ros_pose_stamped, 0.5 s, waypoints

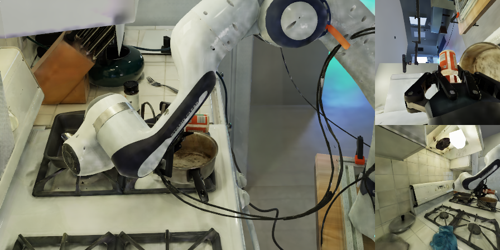R 476 -43 158, -56 -81 -19, 4 20 -98, 44. Camera 293 1054 857, 14 -83 -54, -99 -17 0
pose: {position: {x: 0.4762, y: -0.0426, z: 0.1578}, orientation: {x: -0.202, y: -0.743, z: 0.601, w: 0.216}}
gripper: {position: 0.0440}

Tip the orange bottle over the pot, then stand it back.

pose: {position: {x: 0.4776, y: -0.0455, z: 0.1718}, orientation: {x: -0.196, y: -0.732, z: 0.609, w: 0.235}}
gripper: {position: 0.0038}
